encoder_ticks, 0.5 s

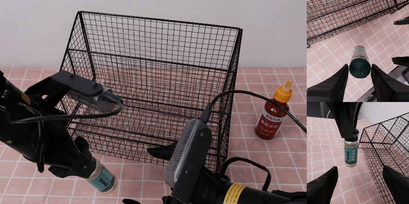R joints 55 87 -26 -2 -36 -17, 210 32 148, 48 77 -41, 87 -41 26, 77. L joints -23 77 -54 -20 59 20, 225 133 169, 10 -30 -95, -59 -78 18, 38. Camera 26 12 510, 69 1 -73, 0 -100 -2
2670,3040,1757,2021,1644,1859,77,1782,2921,1429,1824,2723,2275,38

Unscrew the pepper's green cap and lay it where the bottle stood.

2669,3072,1797,1986,1540,1876,78,1739,2895,1443,1806,2685,2200,0
